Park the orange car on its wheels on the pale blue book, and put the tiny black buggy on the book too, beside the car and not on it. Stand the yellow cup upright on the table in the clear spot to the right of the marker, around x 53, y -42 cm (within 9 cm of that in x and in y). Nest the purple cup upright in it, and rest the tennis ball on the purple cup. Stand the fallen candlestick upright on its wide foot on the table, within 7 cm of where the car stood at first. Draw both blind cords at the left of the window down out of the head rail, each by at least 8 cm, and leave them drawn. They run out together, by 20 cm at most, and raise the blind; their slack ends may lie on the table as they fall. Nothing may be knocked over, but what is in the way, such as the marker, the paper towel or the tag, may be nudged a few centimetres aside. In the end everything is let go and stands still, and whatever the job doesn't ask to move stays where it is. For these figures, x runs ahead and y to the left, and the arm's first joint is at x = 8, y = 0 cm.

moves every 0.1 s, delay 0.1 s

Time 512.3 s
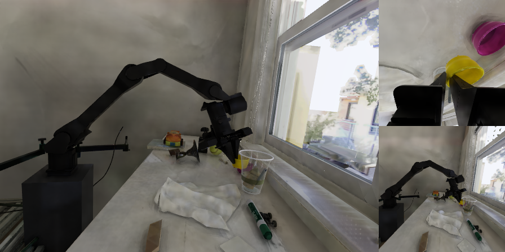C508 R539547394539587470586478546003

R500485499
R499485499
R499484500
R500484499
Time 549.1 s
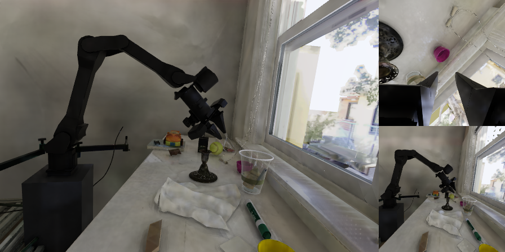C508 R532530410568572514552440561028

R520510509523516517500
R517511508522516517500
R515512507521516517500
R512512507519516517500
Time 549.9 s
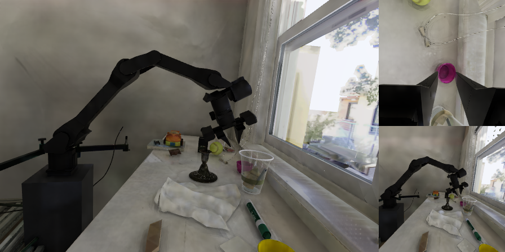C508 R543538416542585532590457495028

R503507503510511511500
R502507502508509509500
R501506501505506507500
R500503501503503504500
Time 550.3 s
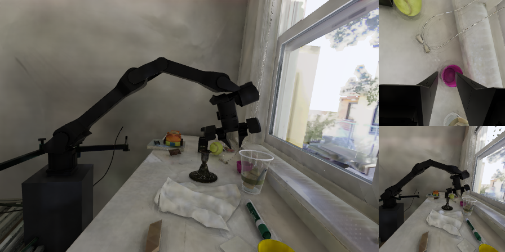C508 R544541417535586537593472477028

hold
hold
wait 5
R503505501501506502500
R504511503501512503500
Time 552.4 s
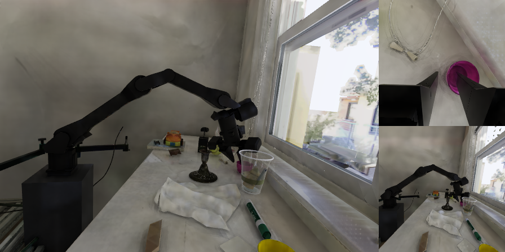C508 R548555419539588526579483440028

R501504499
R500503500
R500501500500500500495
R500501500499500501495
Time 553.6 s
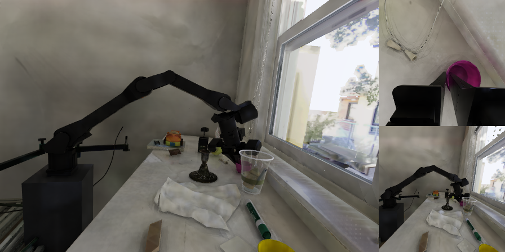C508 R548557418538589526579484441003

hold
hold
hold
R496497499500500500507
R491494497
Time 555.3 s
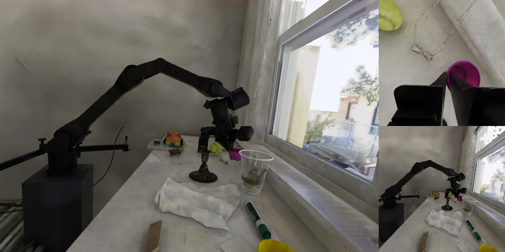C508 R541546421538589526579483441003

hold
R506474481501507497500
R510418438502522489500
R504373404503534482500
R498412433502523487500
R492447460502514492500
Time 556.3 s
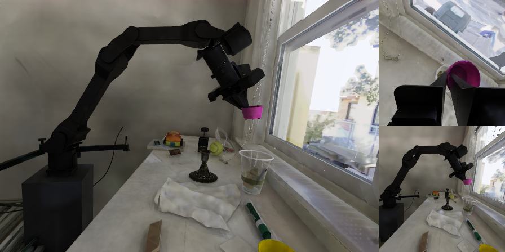C508 R542505390562578509546473415003

R500501500
hold
hold
hold
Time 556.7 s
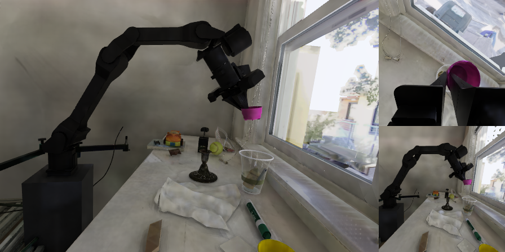C508 R542506390562578509546474415003

hold
R505507484501506501500
R515528442502520504500
R519553391503537507500
R510573354503549509500
R501548406502532506500
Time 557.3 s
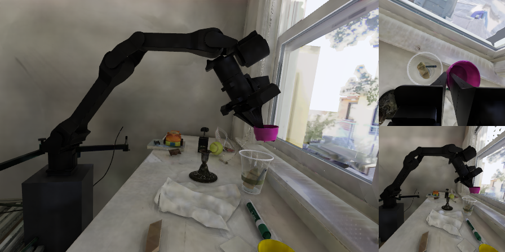C508 R547520362556582491517478404003

R488546410502530505500
R480549405502533504500
R476545413502530503500
R486523461501514502500
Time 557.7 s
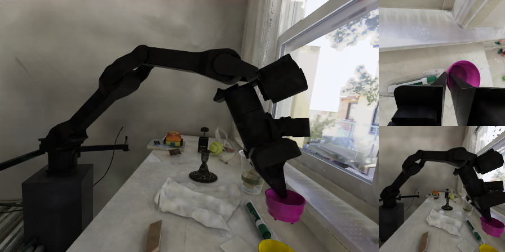C508 R541541321539587470472480406003

R501501498
R503498503
hold
hold
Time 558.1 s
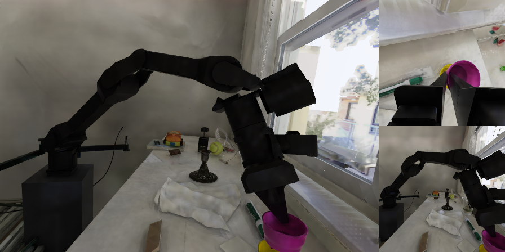C508 R540544317537587468466480408003

hold
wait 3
R500505501500497502500
R499511501500493503500
R499514501501493504500
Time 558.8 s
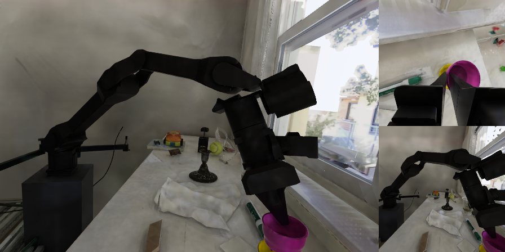C508 R540545317537587468469480407003

R499515501501495504500
R499512500501498502500
R500511500500499501500
R500510501
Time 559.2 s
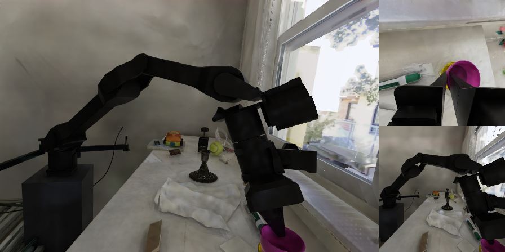C508 R539550317535589472475480405003

R500506501501500501500
R500505500
hold
R500502500500500501522
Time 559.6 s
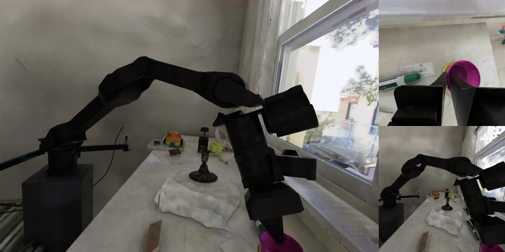C508 R539552317535590472476480405003

R499501500500500501522
R499501500500500500513
hold
hold
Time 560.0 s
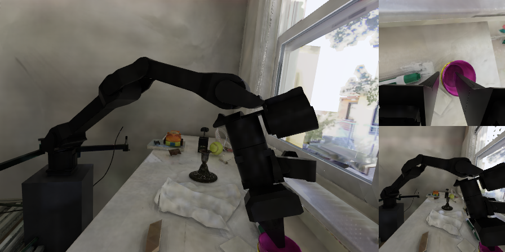C508 R539553317534590473476480405025

hold
hold
R500495500
R499490500499500499500
R500486502499499498540
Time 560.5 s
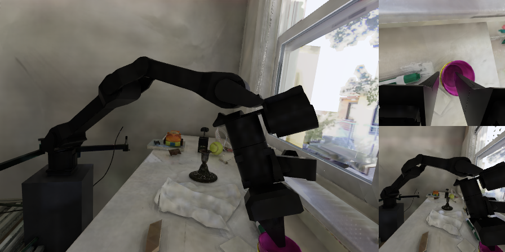C508 R539552317535590472476480405025

R499487501499499498540
R499488501499500499536
R499488501499500499514
R499488501
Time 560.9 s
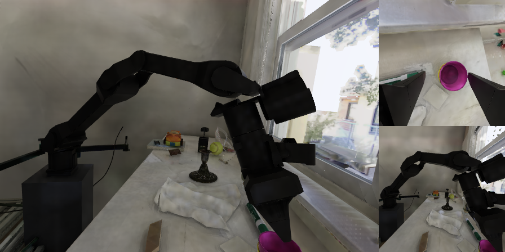C508 R539546317537588471476479405073

R499488501499500499500
R500493500
R500498501
hold
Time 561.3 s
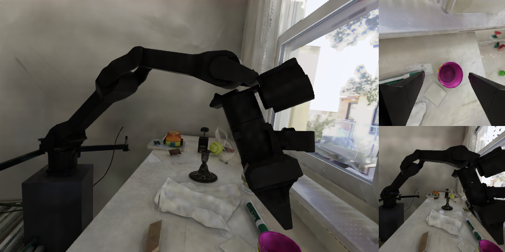C508 R539542317538588470475479405074

hold
hold
hold
R502498509502500499500
R503490531505501497500
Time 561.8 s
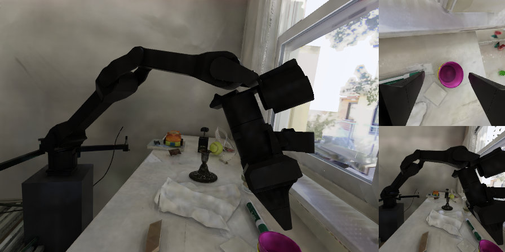C508 R539543318538588471475479405074

R503480562510502494500
R499474586514504494500
R490473597516505494500
R480475597517505495500
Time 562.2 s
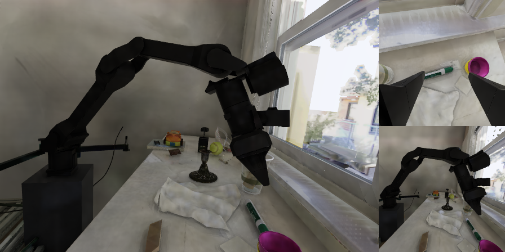C508 R539534343543588481470494405074

R473481586516504497500
R474486567513503498500
R481492540509503499500
R492497516504501500500
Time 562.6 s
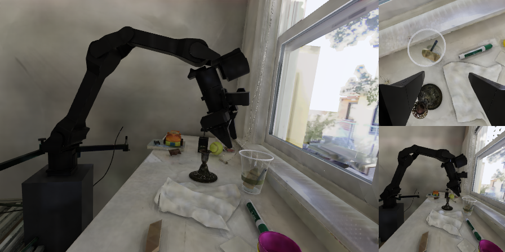C508 R530526374546589496465513407074

R498499503
hold
hold
hold
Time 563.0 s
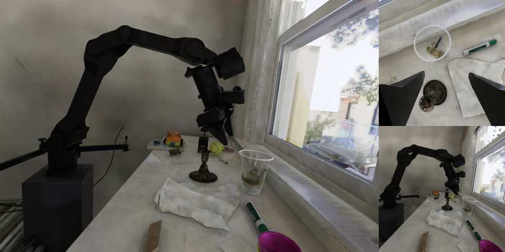C508 R528525377546589497464515408074

hold
R502501504501500500500
R506502514503501500500
R511505530506502500500
R515508545510503501500
R517510558512504501500
R516512569514504502500
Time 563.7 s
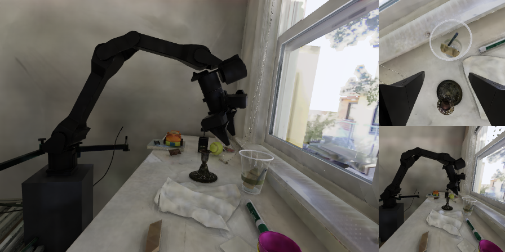C508 R533528390545589504461523411074

R512513578515504504500
R508515583516504505500
R502516584515505506500
R496518583514505507500
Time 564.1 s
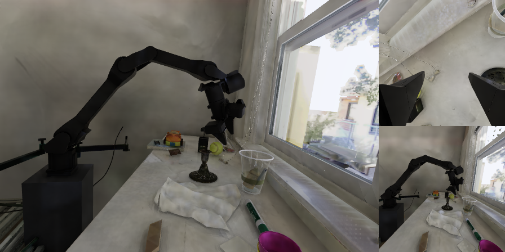C508 R537534421541589519454538420074

R492517578512504507500
R487516569511504508500
R486513557509503507500
R488510543506503506500
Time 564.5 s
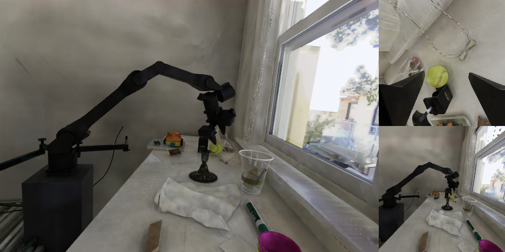C508 R534540451534589531446545429074

R492507526503502503500
R497502510
hold
hold
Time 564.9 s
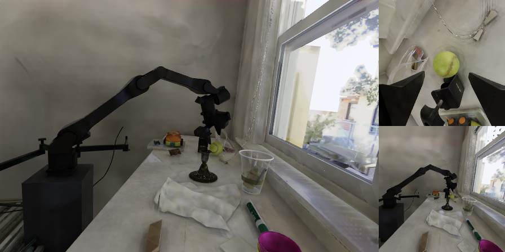C508 R531543460531589534442546433074

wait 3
R501505502501501501500
R502509504
R503512506501502501500
R503513506501503501500
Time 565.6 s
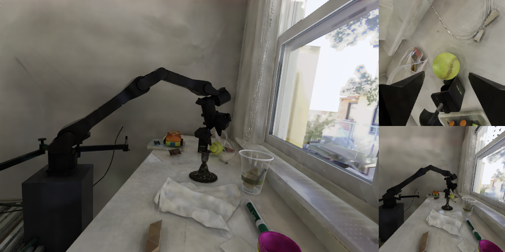C508 R532545460531589534441546434074

R503513505
R503512505
R504512505501501501500
R504511505
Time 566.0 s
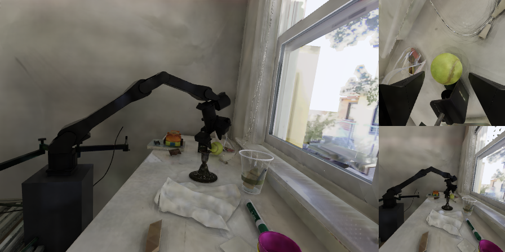C508 R533549463531589534439546435074

R504511505
R504510504
R503509503
R502507503
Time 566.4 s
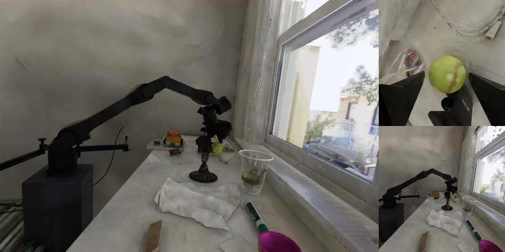C508 R534554464530589534438546436074

R502504502
R501503502
R501501501500500500495
R500501501500500500495
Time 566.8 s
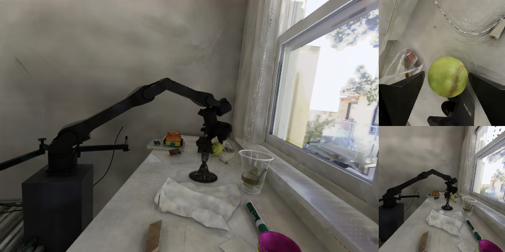C508 R535555465530589534438546436073

R500500501500500500492
R499501500500500500492
R500500500500500500495
R499501500500500500492
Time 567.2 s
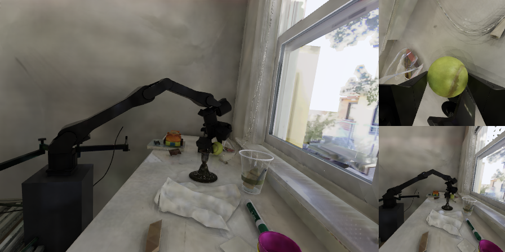C508 R535555465531589534439546436061

R500500500500500500495
R500501500500500500495
R503499496500500500492
R505498491500500499495
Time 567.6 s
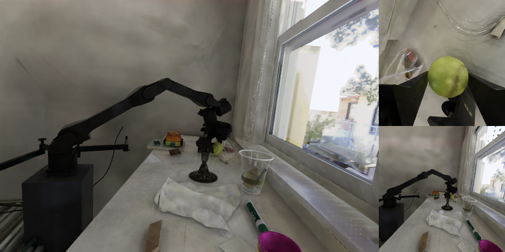C508 R535555465531589534439546436060

R504498492500500499495
R503497493500500500495
R503493492500500500506
R501489492
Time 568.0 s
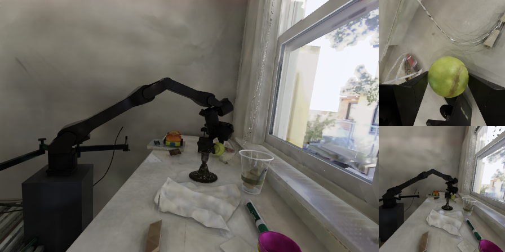C508 R536555462531589534438546436059

R499488492
R498487493
R498488494
R498488493
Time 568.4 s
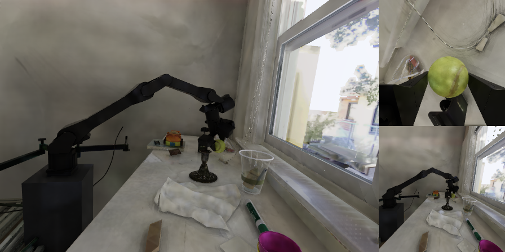C508 R536550458531589534438546436059

R498488493
R499492497
R500496499
hold
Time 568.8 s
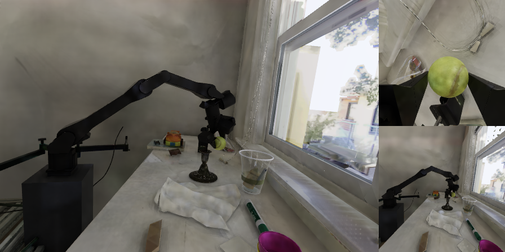C508 R536547456531589534438546436059

hold
hold
hold
hold
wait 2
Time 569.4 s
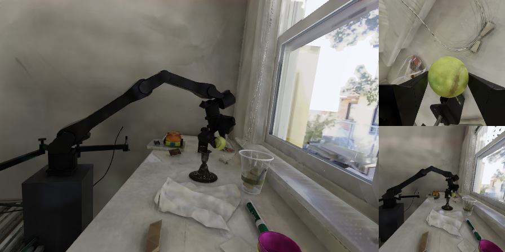C508 R536547456531589534438546436059

hold
R502490489499500499500
R504464462496500496500
R501434430493499492500
R492416408491499489500
R480417406489499489500
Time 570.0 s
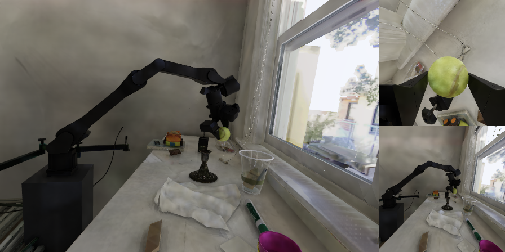C508 R536529438537588530442547433059

R473433420490499491500
R477458449493500495500
R489484480497500498500
R497498497
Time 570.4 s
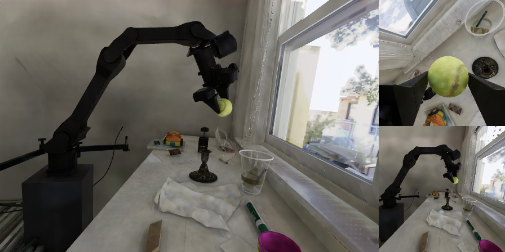C508 R528505411547586520448545427059

R500502501
hold
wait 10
R504502495499500500500
R513508478496500498500
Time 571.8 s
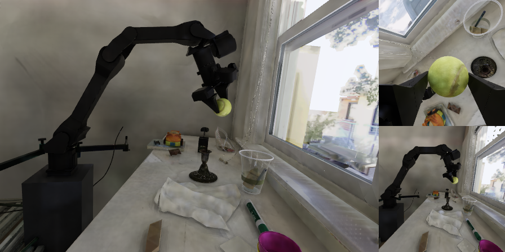C508 R528505410546586520448544427059

R525516457492500495500
R532525434488500494500
R534531414485500494500
R530536399482500494500
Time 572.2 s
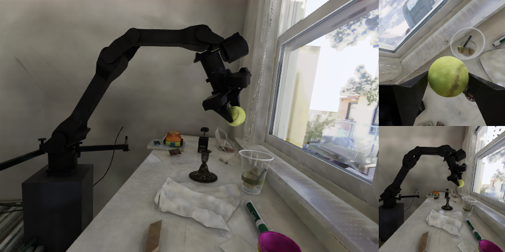C508 R537512391552585510451539422059

R522539388480500496500
R510540384479501498500
R498538385479501499500
R488535394481501501500
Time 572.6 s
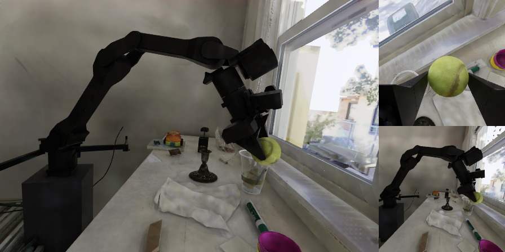C508 R544528346556582487453520414059

R483530411484501502500
R483523433488501503500
R488514461493501502500
R495505485497500501500
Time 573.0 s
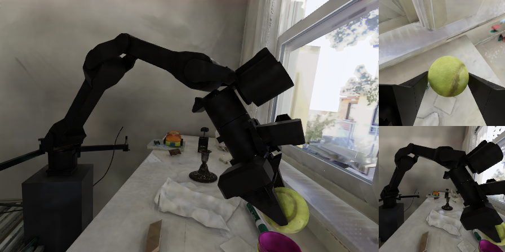C508 R538539314554579471452501413059

R500502498
hold
hold
hold
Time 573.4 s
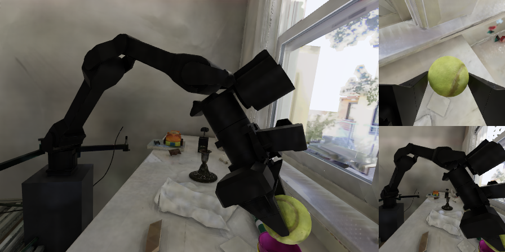C508 R538540312554579470452499412059

hold
R500505500
R500512501
R499510501
R499509501
R500510500
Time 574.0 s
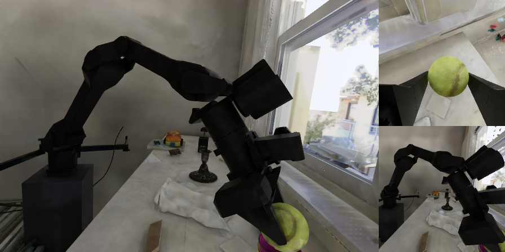C508 R537544312554579470452499412059

R500510500
R500508500
R500506500
R500504500
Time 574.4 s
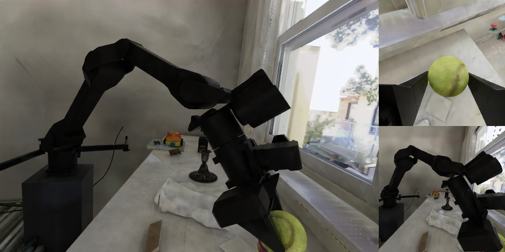C508 R537547312554579470452499412059

R500502500500500500525
R500501500500500500525
R500501501500500500515
hold
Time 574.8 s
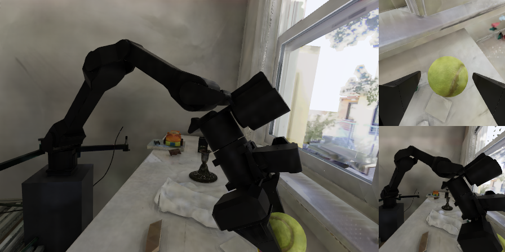C508 R538547312554578470452499412086

hold
hold
hold
R497496501
R495491503
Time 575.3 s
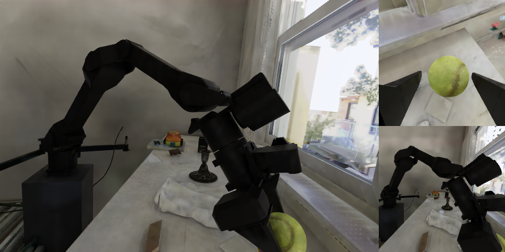C508 R537548312554579470452499412084

R493487503
R493487503
R493487503500500500495
R493488504500500500495
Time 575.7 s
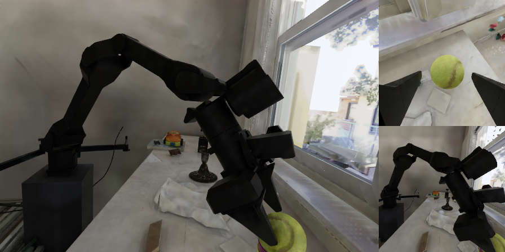C508 R535543314554578470452499412082

R494488504500500500492
R494488503500500500492
R495488502500500500492
R497487502500500500492
